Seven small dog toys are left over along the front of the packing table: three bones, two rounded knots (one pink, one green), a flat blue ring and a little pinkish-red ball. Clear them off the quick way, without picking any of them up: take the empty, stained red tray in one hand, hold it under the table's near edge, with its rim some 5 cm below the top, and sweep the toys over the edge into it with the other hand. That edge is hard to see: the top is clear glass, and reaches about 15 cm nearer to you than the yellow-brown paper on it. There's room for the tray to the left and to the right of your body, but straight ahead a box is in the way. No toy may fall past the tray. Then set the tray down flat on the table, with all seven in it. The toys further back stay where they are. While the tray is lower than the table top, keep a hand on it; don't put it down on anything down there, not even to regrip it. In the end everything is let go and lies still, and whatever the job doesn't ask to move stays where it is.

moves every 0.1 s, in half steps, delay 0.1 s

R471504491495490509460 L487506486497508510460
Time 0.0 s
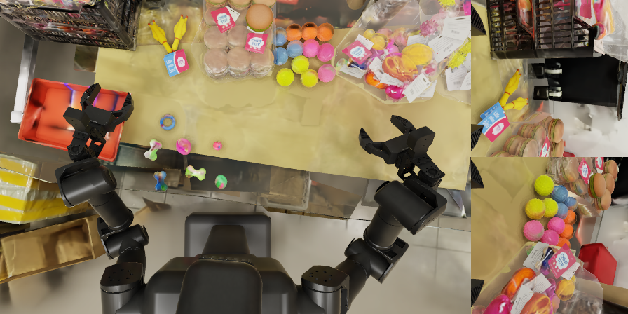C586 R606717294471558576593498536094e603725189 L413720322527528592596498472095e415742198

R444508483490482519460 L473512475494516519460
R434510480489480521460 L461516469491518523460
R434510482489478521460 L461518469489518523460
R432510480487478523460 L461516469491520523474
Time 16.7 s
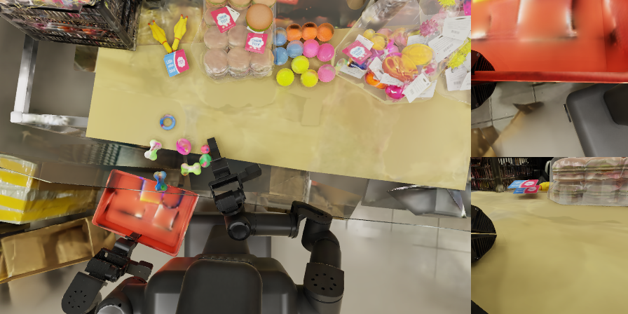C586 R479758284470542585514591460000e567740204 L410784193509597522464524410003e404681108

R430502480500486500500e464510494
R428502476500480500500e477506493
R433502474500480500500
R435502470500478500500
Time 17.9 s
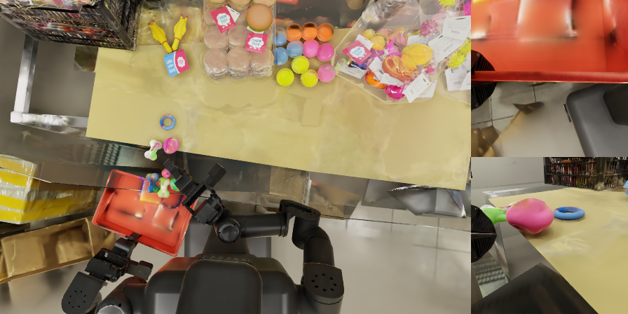C586 R441759262433542562531591471000e560740206 L410784193509597522464524410003e404681108

R456500443500474500500
R457500439500474500500
R457498439500474500500
R459500439500474500500e494502499
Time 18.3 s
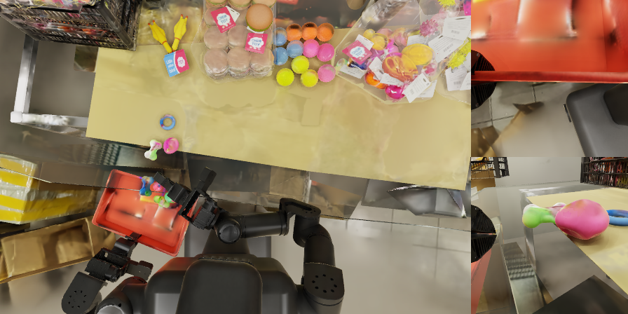C586 R432759250423542548536591477000e560739208 L410784193509597522464524410003e404681108

R459500437500474500500e492502497
R463500439500476500500
R476494465500484500500
R489488487500492500500
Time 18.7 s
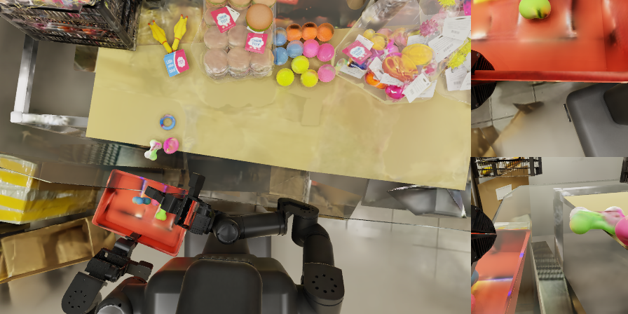C586 R424758238416542534539591484000e559739209 L410784193509597522464524410003e404681108

R499448512
R503410525
R504416539
R505450543e502488518
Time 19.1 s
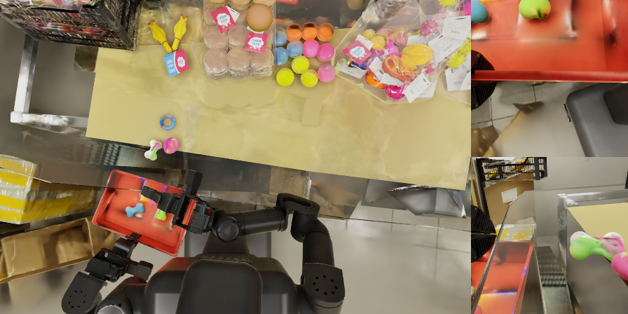C586 R424748240415543532540590484000e558737213 L410784193509597522464524410003e404681108

R512482556e510488515
R516494570
R519500579
R517498579
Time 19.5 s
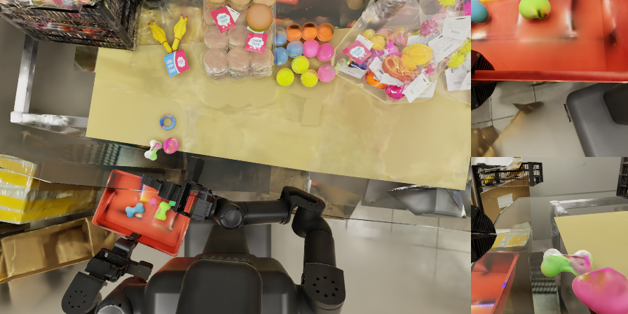C586 R426744251415543531540591484000e560734217 L410784193509597522464524410003e404681108

R517498580
R517498579
R517498579502504500500
R517500579
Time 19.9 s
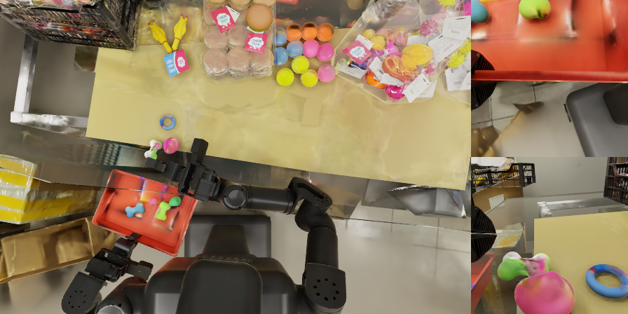C586 R429744266415542532539591485000e562730222 L410784193509597522464524410003e404681108

R517500577
R519500577
R517498579
R517498579500504498500
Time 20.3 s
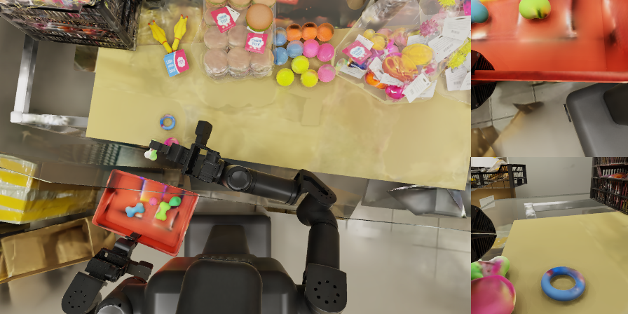C586 R432744280415542532539591485000e563725227 L410784193509597522464524410003e404681108

R517498579
R515498576
R517498577
R515496574
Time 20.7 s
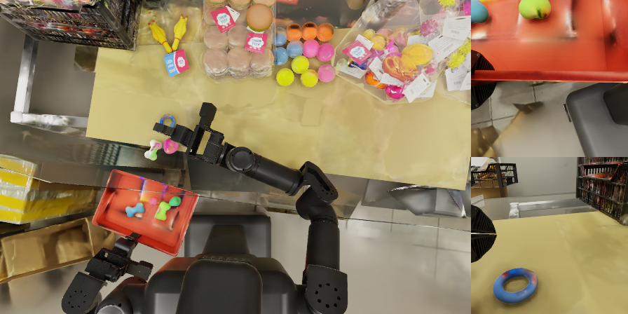C586 R435744294416543533540590484000e561720232 L410784193509597522464524410003e404681108

R514498568502504500500
R513498558
R511498546
R506496533
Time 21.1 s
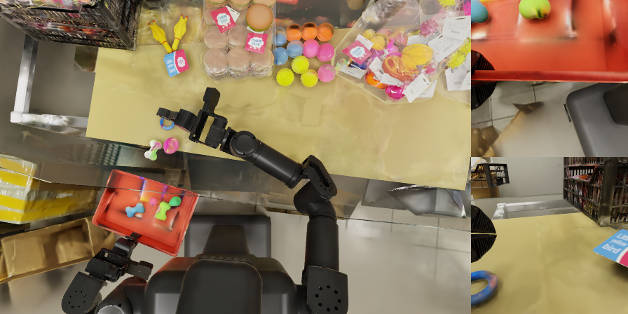C586 R438744307416543535539590484000e559716236 L410784193509597522464524410003e404681108

R505496527
R503498523
R505498523
R504498519e498478514
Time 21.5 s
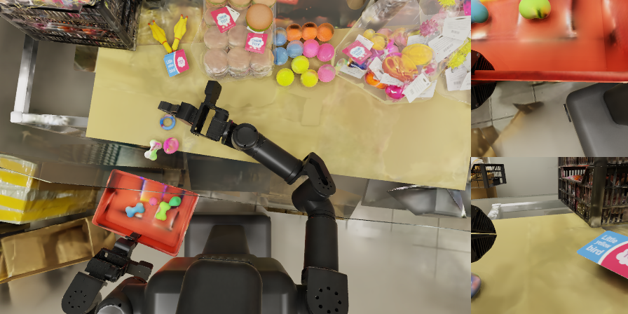C586 R439744311416543535539590484000e557713238 L410784193509597522464524410003e404681108

R502496514e500478514
R504498517
R504500515
R503498512
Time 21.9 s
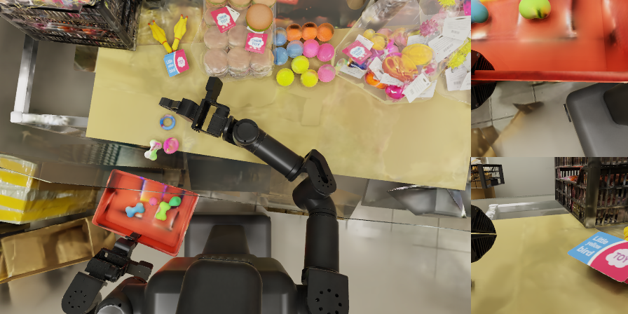C586 R440744314417542535539591484000e557710239 L410784193509597522464524410003e404681108

R501498510
R501498508
hold
hold
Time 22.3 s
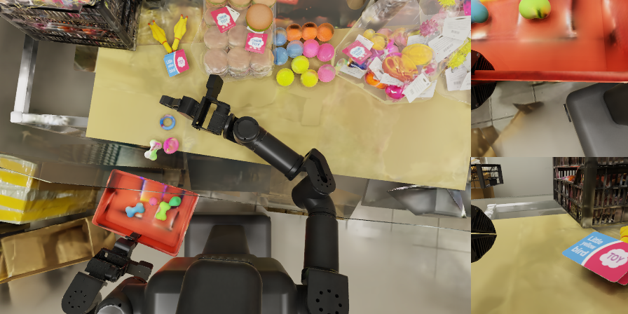C586 R440744315417543535539590484000e556710240 L410784193509597522464524410003e404681108

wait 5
R498530498
R496560496
R499580492
R499566490
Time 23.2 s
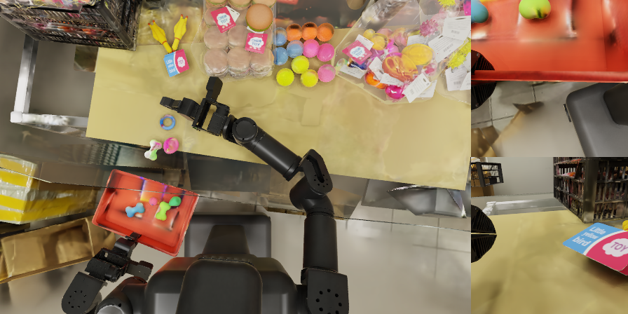C586 R439750315416542535539591485000e555711239 L410784193509597522464524410003e404681108

R497548490
R486528464498496500500
R479514439498492500500
R474506429500490500500
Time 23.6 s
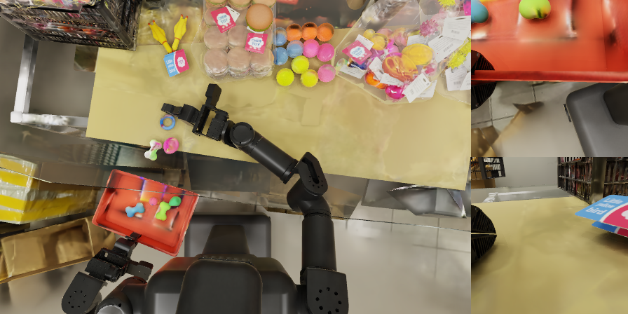C586 R437758310416542533539591485000e553714237 L410784193509597522464524410003e404681108

R476504427500490500500
R478504427500490500500
R480504427500490500500
R482504427500492500500
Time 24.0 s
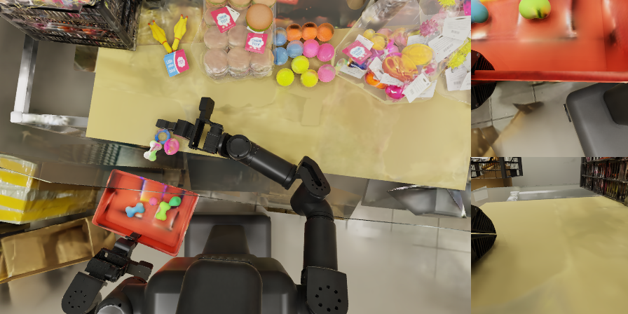C586 R433758296414542528540591488000e557718234 L410784193509597522464524410003e404681108

R485502424500492500500
R487502424498490500500
R487502424498492500500
R489502426500494500500
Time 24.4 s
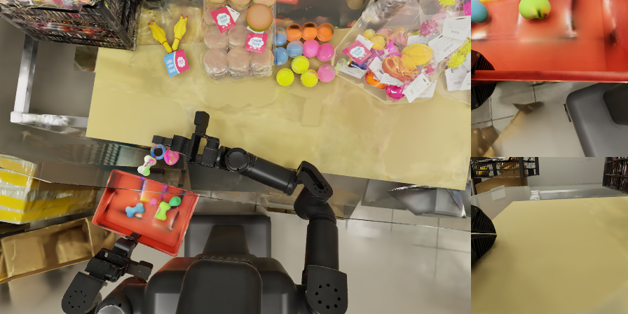C586 R430758282412542522541591490000e560721231 L410784193509597522464524410003e404681108

R487504422500494500500
R487504424
R485502424498496500500
R485502422
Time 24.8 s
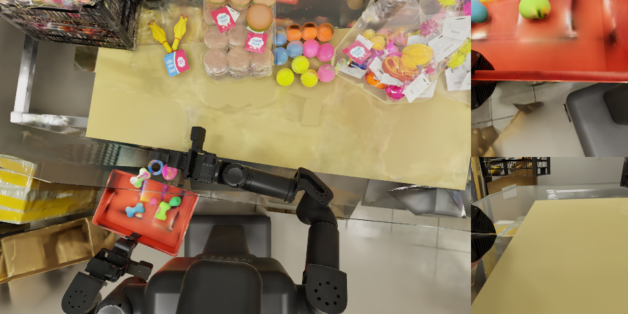C586 R427758268412542520541591491000e562725227 L410784193509597522464524410003e404681108

R487502426
R487502422
R487502422
R487502424
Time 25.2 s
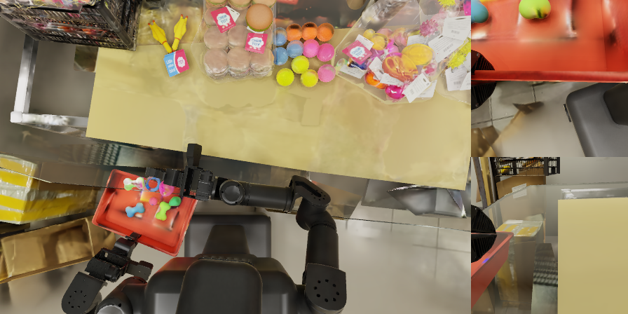C586 R424758253411542519542591492000e562730222 L410784193509597522464524410003e404681108

R485500424
R485500424
R488496446e491522471
R493492471e494514481
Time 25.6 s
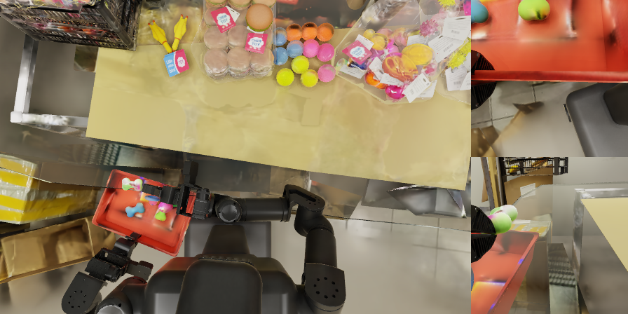C586 R422758239411543519542591492000e561734217 L410784193509597522464524410003e404681108

R498448504
R497410524
R495416540
R495448542
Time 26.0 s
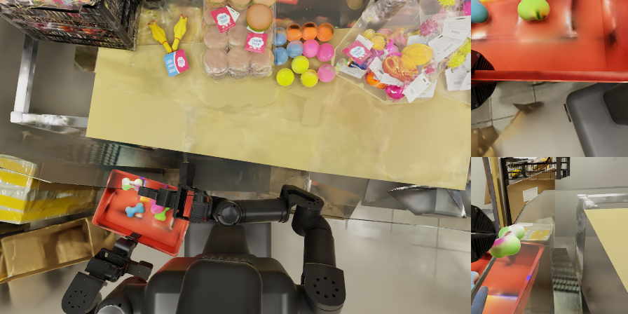C586 R421748240411543518542590491000e559733218 L410784193509597522464524410003e404681108

R495480556
R494490572
R497498580
R495498578
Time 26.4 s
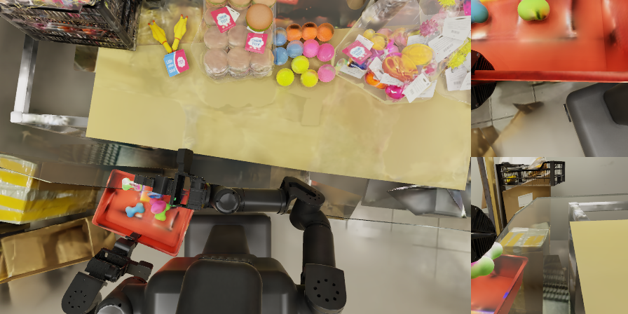C586 R419744251411542518541591491000e557729224 L410784193509597522464524410003e404681108

R495498580
R495498578
R497500574
R497500564
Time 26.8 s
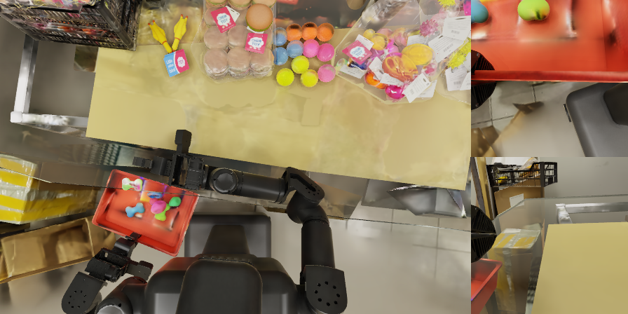C586 R418744265411542518541591491000e554724229 L410784193509597522464524410003e404681108

R498500554
R497500542
R498500536
R499498524e498478518
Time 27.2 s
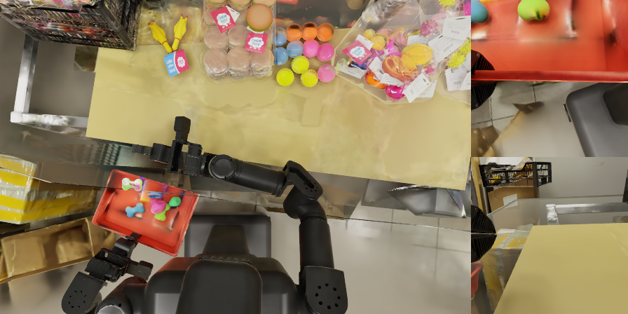C586 R417744275411542518541591491000e551720233 L410784193509597522464524410003e404681108

R500498520e500478518
R502502518
R502504516
R499500512
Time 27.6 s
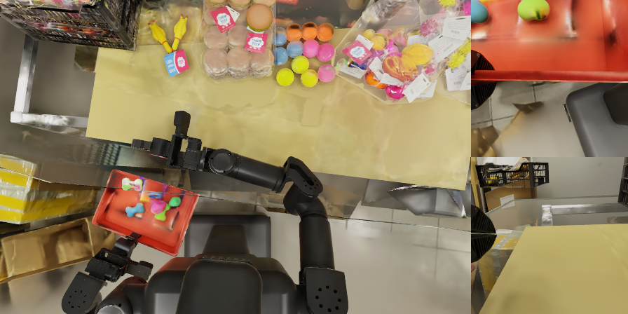C586 R417744279411542518541591491000e551717235 L410784193509597522464524410003e404681108

R499500512
R499498512
R500500514e498480514
R499498510e500480514
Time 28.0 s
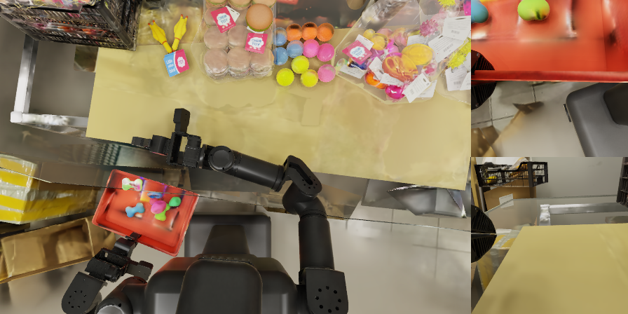C586 R416744280411542518541591491000e550716236 L410784193509597522464524410003e404681108

R503502508
R502502504
R502502504
R502500504
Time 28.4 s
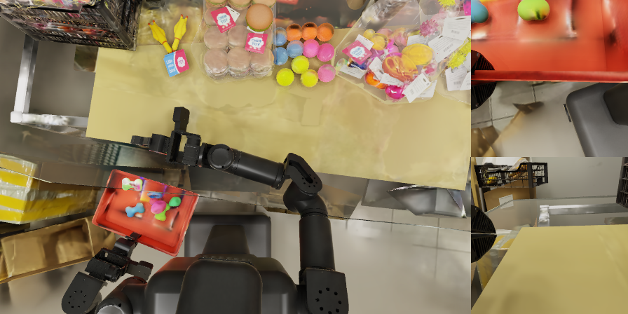C586 R416743281411542518541591491000e550714238 L410784193509597522464524410003e404681108

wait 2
R490516479500498500500
R479532455
R473542436
R471542434500496500500
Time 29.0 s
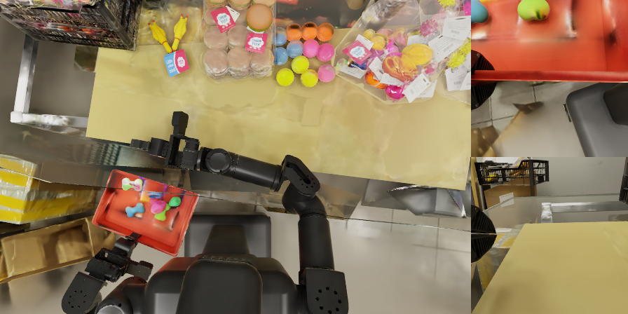C586 R414747277411542518542591492000e549716236 L410784193509597522464524410003e404681108

R471540436
R471540436498494500500
R473536434498494500500
R477532437
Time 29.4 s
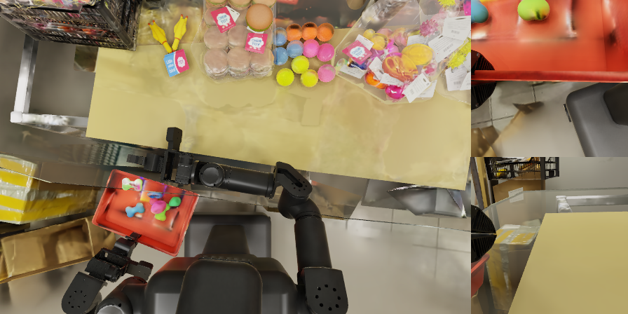C586 R409755265411543516542590493000e546721232 L410784193509597522464524410003e404681108

R480520427500494500500
R485508422500492502500
R488502428500494502500
R493504453
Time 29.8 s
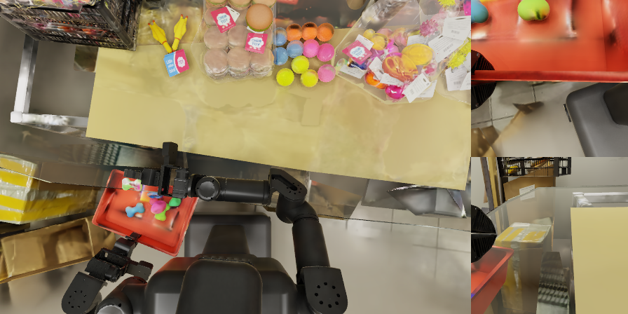C586 R405758252410542513542591495000e544724229 L410784193509597522464524410003e404681108

R496502461
R496500463500498498500
R495500457
R496500467
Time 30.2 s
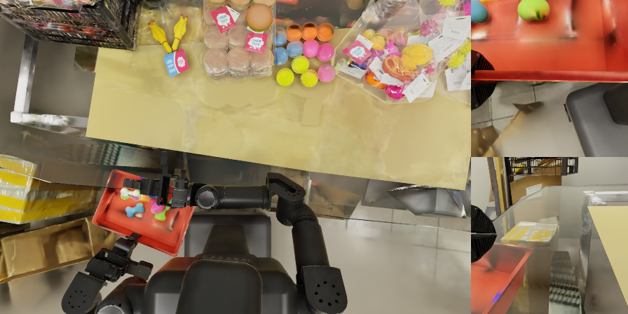C586 R405759245410543512542590495000e545726227 L410784193509597522464524410003e404681108

R497500473
R499500478
R498500482500498502500
R498500484
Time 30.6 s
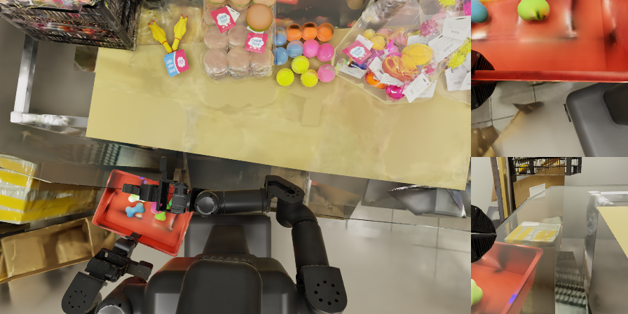C586 R404758240410542512542591495000e545728225 L410784193509597522464524410003e404681108

R500502484
R498500484
R500502486
R499500490
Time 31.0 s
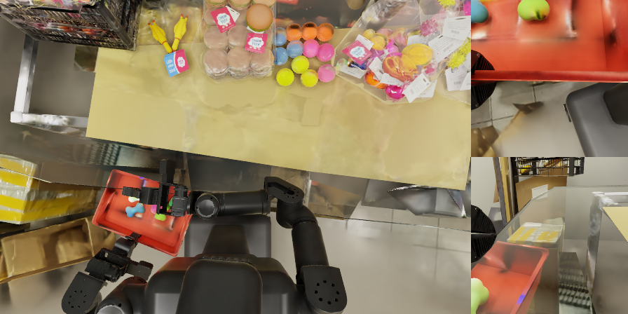C586 R404758238410542511542591495000e545728224 L410784193509597522464524410003e404681108

R499500492
R498500496
hold
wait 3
R514478514 L487500472500494500497
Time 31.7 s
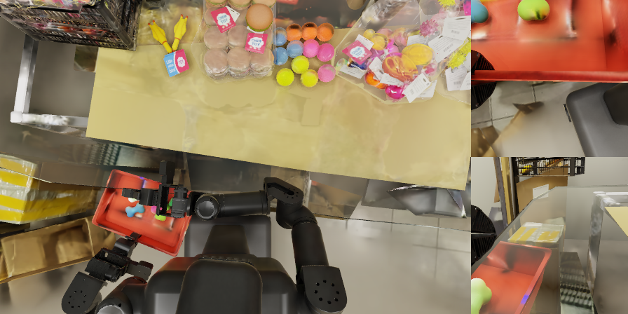C586 R404759237410542511542591495000e545728224 L410784193509597522464524410003e405680107

R527456527500502500500 L474500445500486500497
R534442540 L464504425498482504497
R538444537500504500500 L466500432498484502497e521426492
R544450535500506500500 L469494436498484500497e506420503
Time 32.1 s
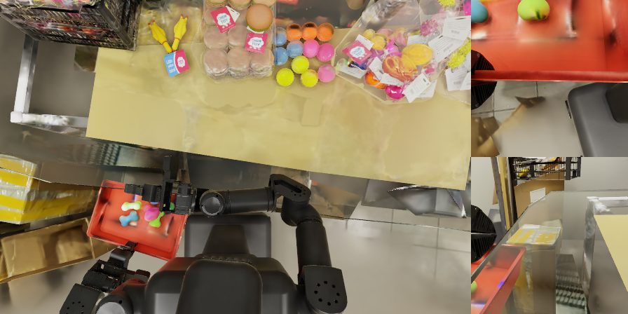C586 R409751242410543512542590494000e550727227 L406784184507597525473526407003e411673104

R551458530500506500500 L474482451496490502497
R557466527500506500500 L481470470496494502497
R565476526500506500500 L485448492e494424517
R570482522500506500500 L486432498e493406527
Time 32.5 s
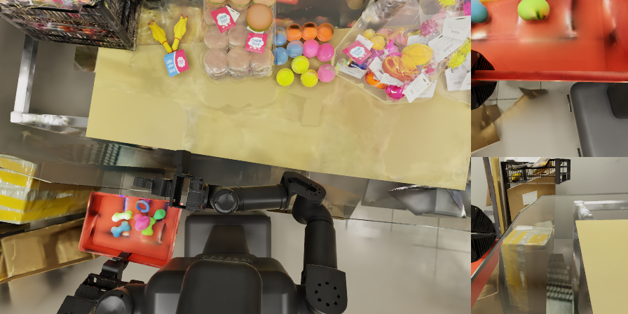C586 R420744247411543516543590492000e559725228 L402779177506597524480525405003e413660105

R568486520500508498500 L486430496500502502497
R568486518500508498500e557504478 L484430498
R569486516500506500500e559502475 L482428500e516412534
R568488518500506500500 L482428500500500502497e517408542
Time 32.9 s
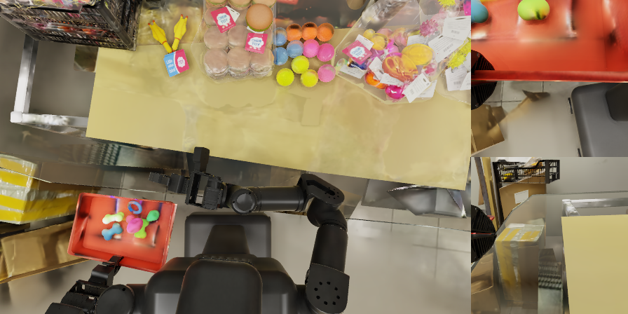C586 R434741251413544520543590490000e572724225 L400765177506597525480526406003e415644109

R568486518500506500500 L486444496
R569486516498506498500 L488458501
R569486516498506498500 L491462505
R569486516500506500500e556488470 L492472513e498458532
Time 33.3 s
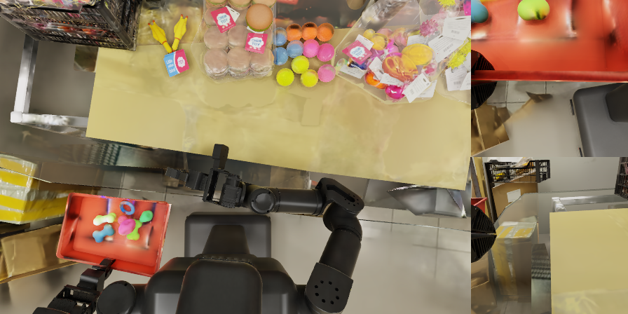C586 R449739255414546524544589487000e584722221 L398754178506597525480526405003e418631115

R570488518500506500500e556488466 L494482519e486464533
R568488518500508498500 L498488520500500500497
R568484520500508498500 L499494542
R568486518500506500500 L497498564e445506520
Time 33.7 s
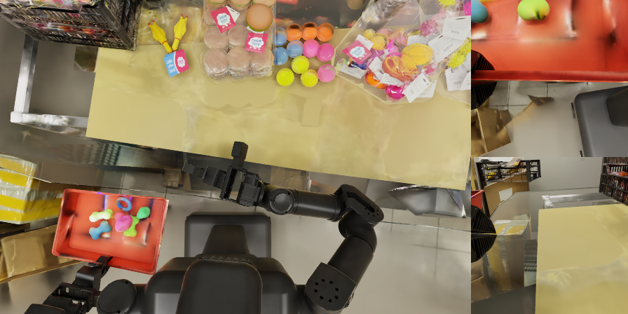C586 R463737259416547528544588485000e595718215 L397750183505597526481526405003e415627120

R568486518500506500500 L501500575e435514521
R543492511 L502500571
R516494504 L501500575
R504498498 L501498575
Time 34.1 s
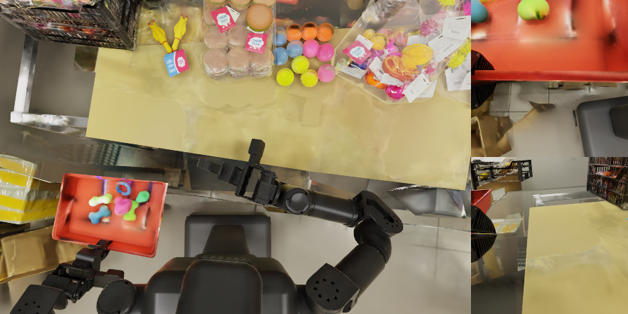C586 R473735262417547531544588483000e603713211 L396750196505597525482526405003e403630123

L499498574
L499500576e429554520
L499500576e431560524
L497496580
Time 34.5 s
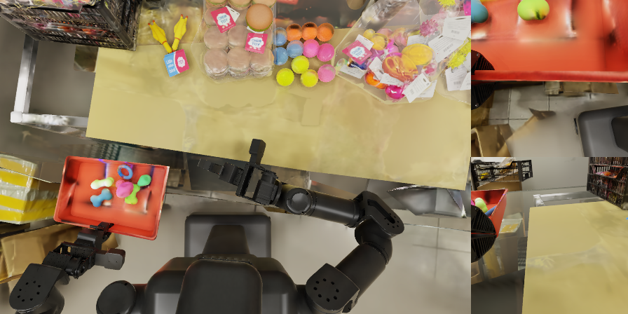C586 R474735262417547531544588483000e604712211 L397751210506597525481525405003e390638129

L495496580
L497498580
L497498578
L495496580
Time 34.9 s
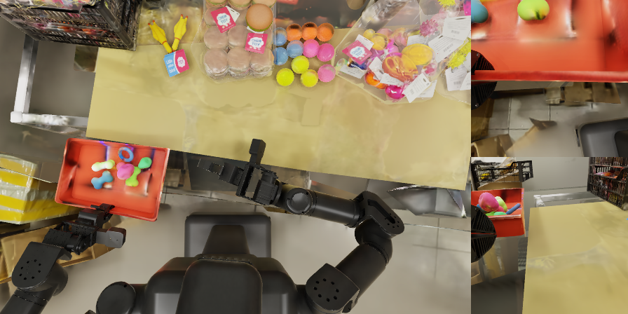C586 R474735261417547531544588483000e604712211 L397751225506597525481525405003e377647138

L493496580e453556555
L495496580502498502497e459556558
L496496582
L497496578
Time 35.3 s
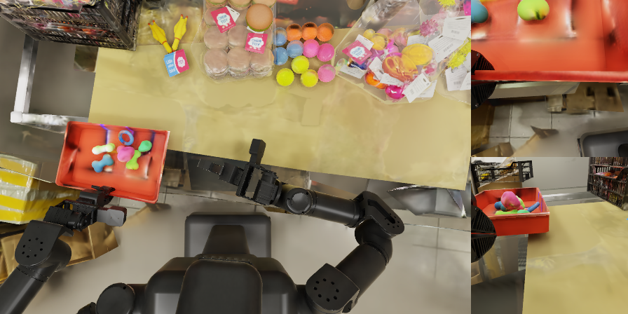C586 R474735261417547531544588483000e604712211 L397751240506597524482525405003e368657149

L494494550
L493498541
L495502544
L495500546
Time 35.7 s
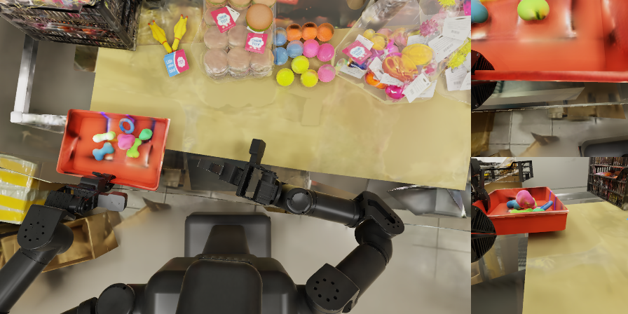C586 R474735261417547531544588483000e604712211 L397752249506597524482525405003e364662158

L495508530
L494514517
L495518509
L495516507
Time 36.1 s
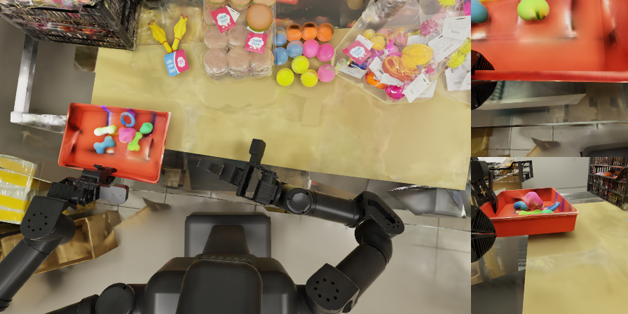C586 R474735261417547531544588483000e604712211 L397754254505597525482526405003e363665164

L495512507
L495510505
L496510504
L496510504
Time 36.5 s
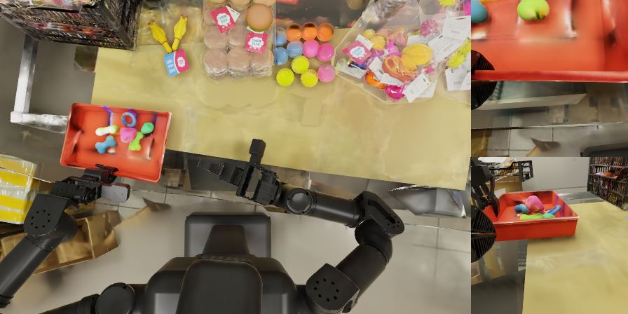C586 R474735261417547531544588483000e604712211 L397756254505597525482526405003e363666165

L496510504
L493506505
L494502503
L496500504
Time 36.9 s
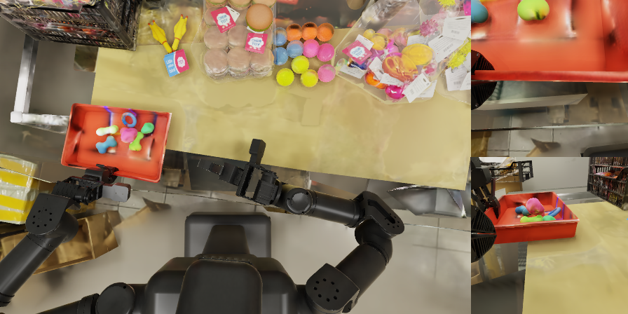C586 R474735261417547531544588483000e604712211 L397758255505597525482526405003e362666166

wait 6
L500500500502500500521
L500500500502500500521
L500502496500500500518
L500502496498500500507
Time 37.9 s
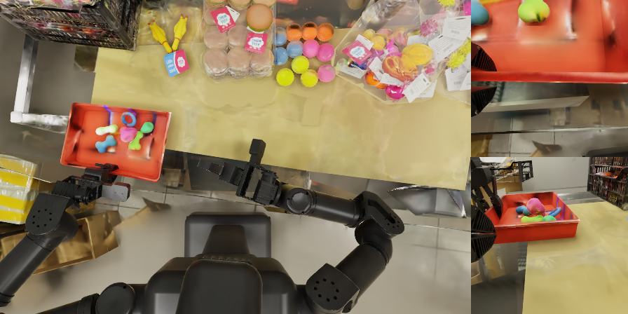C586 R474735261417547531544588483000e604712211 L397758255505596526481527405019e362666166

L500502496
hold
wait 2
L499460488
L497420477
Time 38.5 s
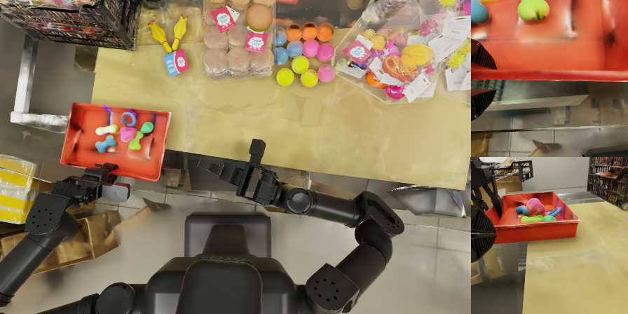C586 R474735261417547531544588483000e604712211 L397757254505597525482526405023e363665164

L492394481
L494394481
L497434494
L498474504e501508488
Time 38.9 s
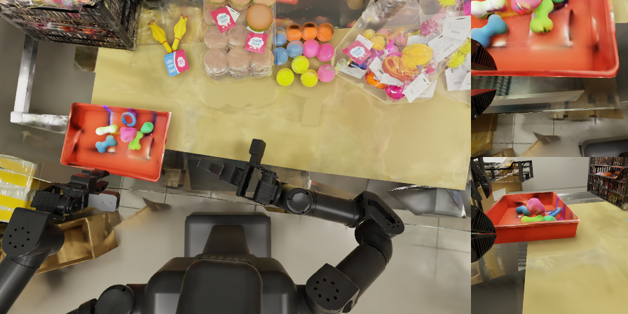C586 R474735261417547531544588483000e604712211 L396739249505597525482525405023e365661155

Le498510498
hold
hold
hold
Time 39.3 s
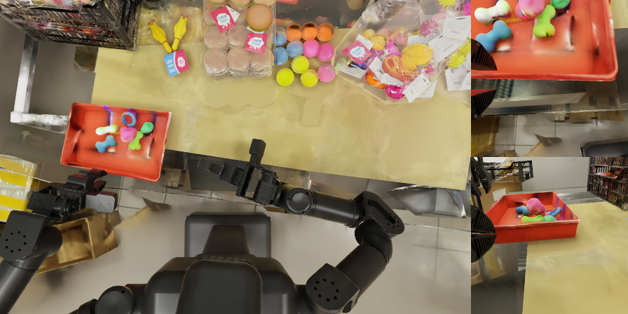C586 R474735261417547531544588483000e604712211 L395738249505597526482526405023e365662154

L513498528496506502477
L522496555494510503477
L524494569494510503484
L522494569494510503500
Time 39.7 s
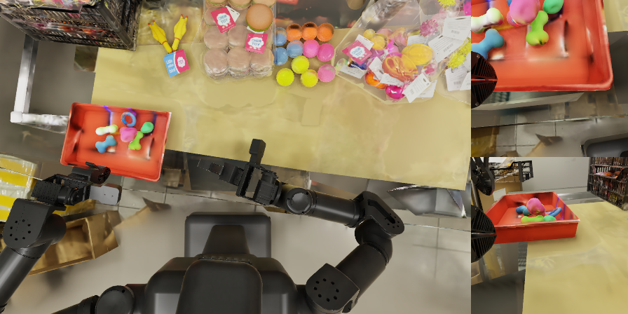C586 R474735261417547531544588483000e604712211 L399737256505597522477522405000e363665164

L524492571492512503500
L524492569492510501500
L526494571494510501500
L524496569494510503500
